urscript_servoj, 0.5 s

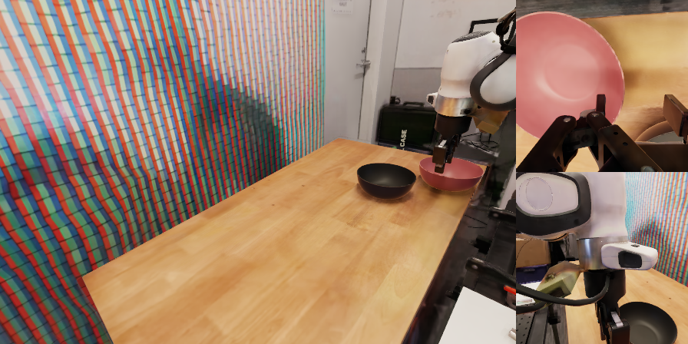R joints -7 3 -17 -158 -27 163 2, 368 -162 106, 0 -17 -99, -1 99 -17, 54. Camera 184 680 460, 70 -56 -43, -65 -75 -8
servoj([-0.1186, 0.0492, -0.2893, -2.7548, -0.4664, 2.8493, 0.0330])
rq_move(88)

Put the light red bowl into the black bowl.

servoj([-0.1152, 0.1132, -0.3028, -2.7211, -0.5771, 2.8741, 0.1382])
rq_move(89)
